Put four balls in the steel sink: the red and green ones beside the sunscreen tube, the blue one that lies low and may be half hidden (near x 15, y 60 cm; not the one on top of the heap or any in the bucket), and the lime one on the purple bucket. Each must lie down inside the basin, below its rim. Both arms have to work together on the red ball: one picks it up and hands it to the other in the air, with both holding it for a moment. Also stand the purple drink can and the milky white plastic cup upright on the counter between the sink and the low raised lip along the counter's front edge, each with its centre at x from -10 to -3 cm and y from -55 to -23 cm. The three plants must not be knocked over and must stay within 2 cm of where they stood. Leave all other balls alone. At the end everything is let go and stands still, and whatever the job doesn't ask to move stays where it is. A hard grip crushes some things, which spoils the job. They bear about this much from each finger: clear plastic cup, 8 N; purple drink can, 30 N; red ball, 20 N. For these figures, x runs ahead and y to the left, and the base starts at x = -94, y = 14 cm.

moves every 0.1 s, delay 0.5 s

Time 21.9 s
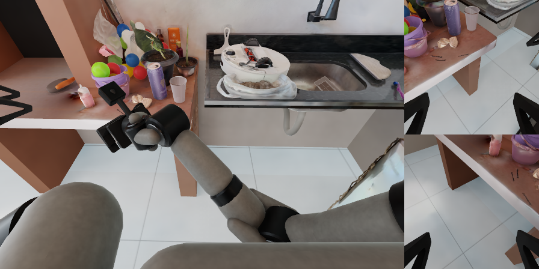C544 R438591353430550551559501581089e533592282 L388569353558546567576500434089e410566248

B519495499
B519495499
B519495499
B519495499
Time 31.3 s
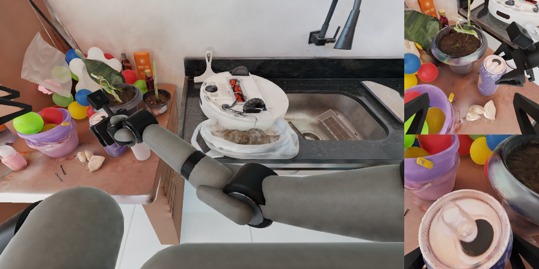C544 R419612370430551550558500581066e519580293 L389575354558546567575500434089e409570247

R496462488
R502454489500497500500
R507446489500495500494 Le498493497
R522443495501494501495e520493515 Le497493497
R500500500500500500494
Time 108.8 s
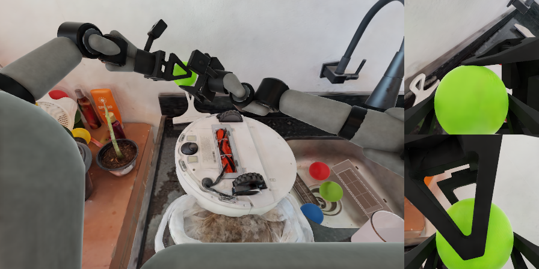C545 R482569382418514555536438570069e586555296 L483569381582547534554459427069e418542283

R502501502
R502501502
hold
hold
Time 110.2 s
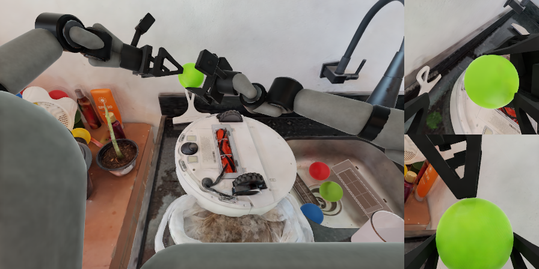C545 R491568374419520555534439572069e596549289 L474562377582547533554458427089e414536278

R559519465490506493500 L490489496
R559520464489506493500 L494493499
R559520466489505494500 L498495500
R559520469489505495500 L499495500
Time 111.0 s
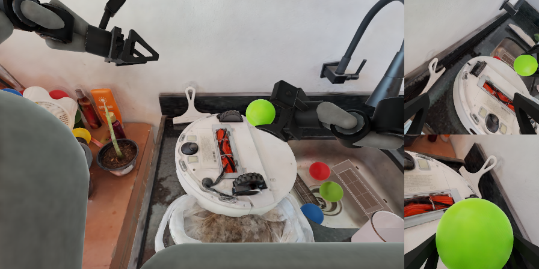C545 R538582346435550557533450581069e615519256 L464553373582547533554458427089e411529272

R548547490484501499500 L499498499
R541552495483500500500
R525558503482498501500
R512562505482497502500
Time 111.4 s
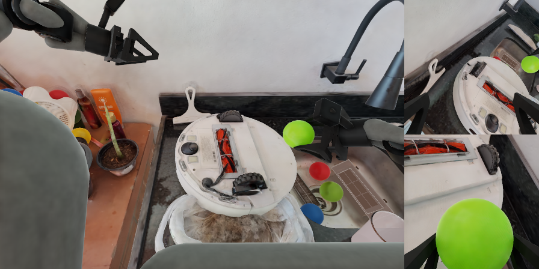C545 R562592338441563551535463586069e614512247 L464552373582547534554458427089e411529272

R500566507481497503500
R493568506481496503500
R482562505482495504500
R475556502482495505500
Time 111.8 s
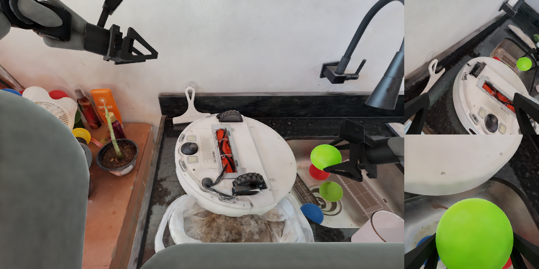C545 R582613336444575535535483592069e615519252 L463552373582547534554458427089e411528272

R474543500484495505500
R476533500485495505500
R483521500488496505500
R487513500491497504500
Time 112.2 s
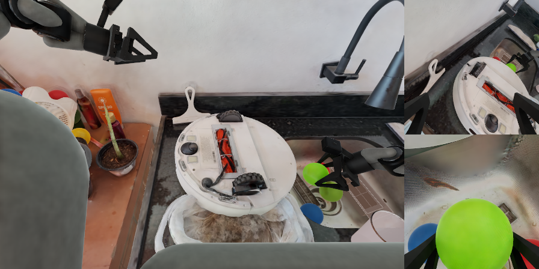C545 R583639339441580513532508594069e615539264 L463552373582547534554458427089e411528272

R493507499495498502500
R497502499
hold
hold
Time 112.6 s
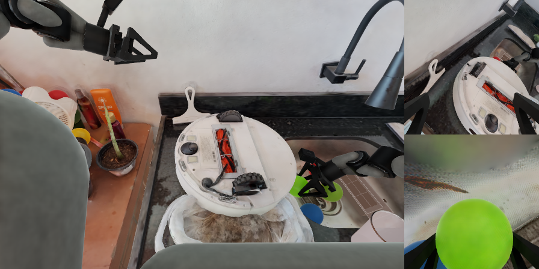C545 R575652339437577494525528593069e610554272 L463552373582547534554458427089e411528272

hold
R500500499499500500515
R500500499499500500515
R500500499500500500510
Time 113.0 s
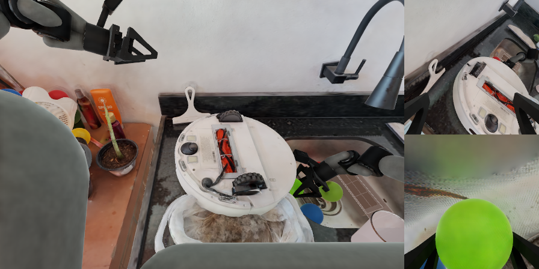C545 R573655339435575489523533591069e607559275 L463552373582547534554458427089e411528272

hold
hold
hold
hold
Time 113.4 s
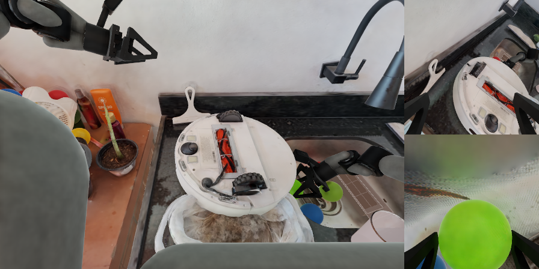C545 R573655339435575488523534591081e607559275 L463552373582547534554458427089e411528272

R504488501
R508478501
R519463505503501499500
R529455507506503498500
R539451506507505498500
R544450506507505498500
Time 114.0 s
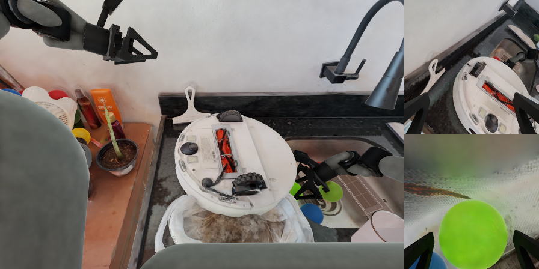C545 R573655339435575488522534591082e608557274 L463552373582547534554458427089e411528272

R546450504507505498500
R544449505507504499500
R540452505507504499500
R536457505507504499500
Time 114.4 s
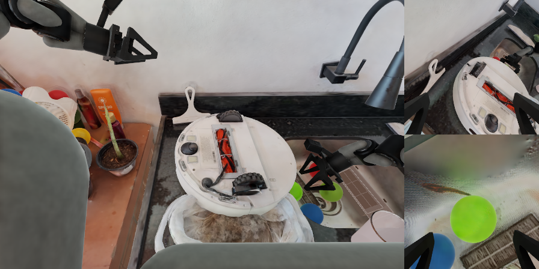C545 R582638341435576495526528592082e612547270 L463552373582547534554458427089e411528272

R527469502505504499500
R519478501504503500500
R508487501
R503493501
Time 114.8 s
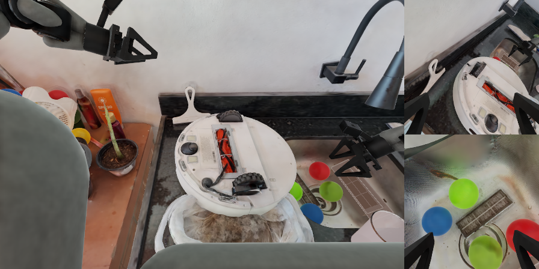C545 R598623343437577505532520593082e616535265 L463552373582547534554458427089e411528272

R500495501
R499496501
R500496501
R500497501
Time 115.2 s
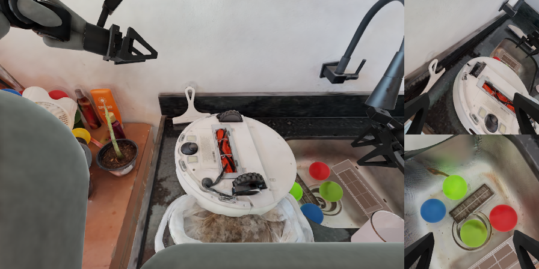C545 R608612344438578513537514592082e616529262 L463552373582547534554458427089e411528272

R501497501
R501498500
hold
hold
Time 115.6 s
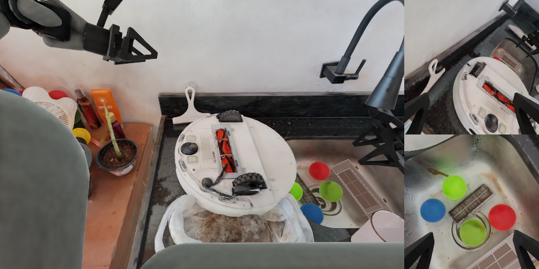C545 R607612344438577513536514592082e617528261 L463552373582547534554458427089e411528272

hold
hold
hold
hold
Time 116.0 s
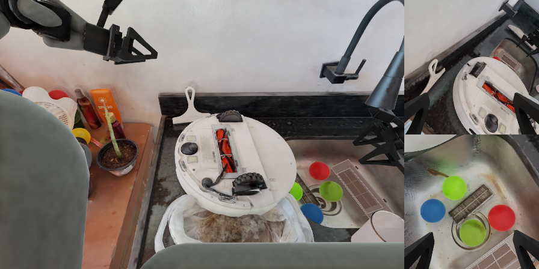C545 R608611344438577513536514592082e617528261 L463552373582547534554458427089e411528272

hold
hold
hold
hold
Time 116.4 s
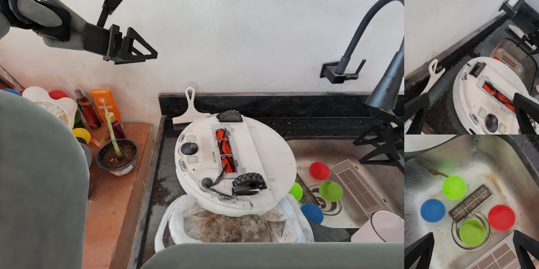C545 R608611344438577513536514592082e617528261 L463552373582547534554458427089e411528272

hold
hold
hold
hold
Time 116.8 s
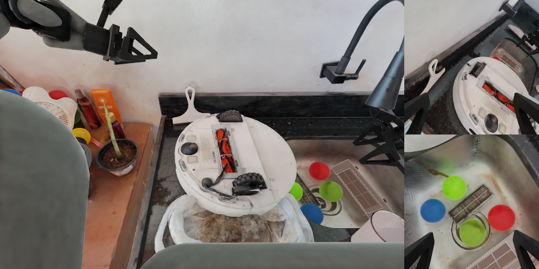C545 R608611344438577513536514592082e617528261 L463552373582547534554458427089e411528272

done
